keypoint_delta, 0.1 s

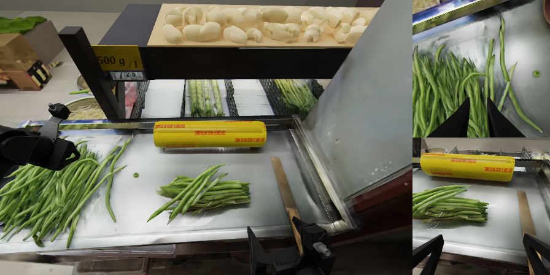R 150 395 77, -17 48 86, 98 0 20, 99. L -339 404 248, 3 91 42, 97 8 -24, 21. Camera 523, 2 79 62, 100 -3 0

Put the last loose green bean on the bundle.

R500500500495500499504500501 L465504500492500505482496503
